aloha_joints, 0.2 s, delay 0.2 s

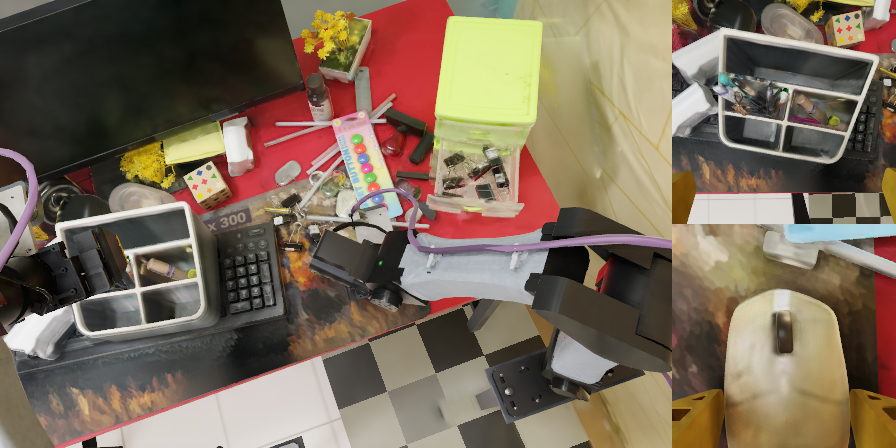R joints 50 95 48 -30 18 52, 236 -51 27, 36 -3 -93, -9 -100 0, 61. L joints 14 78 98 -83 7 11, 278 298 312, 46 -1 -89, 1 -100 2, 93. Camera 0 3 865, 37 -2 -93, -32 -94 -11
[0.240, 1.363, 1.702, -1.448, 0.120, 0.200, 1.00, 0.865, 1.658, 0.838, -0.530, 0.306, 0.909, 0.65]

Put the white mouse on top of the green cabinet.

[0.240, 1.363, 1.702, -1.448, 0.120, 0.200, 1.00, 0.855, 1.398, 0.898, -0.703, 0.304, 0.912, 0.22]
